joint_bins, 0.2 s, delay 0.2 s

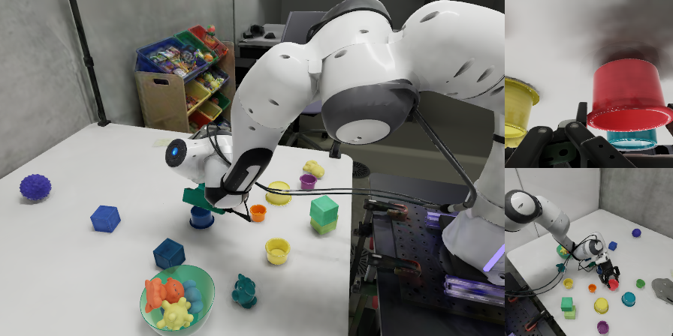R joints 23 72 -37 -87 -10 137 117, 613 -224 44, -18 -67 -72, 97 -24 -2, 69. Camera 349 561 659, 21 -81 -55, -97 -25 0

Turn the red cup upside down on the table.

80 115 166 134 148 120 67 84
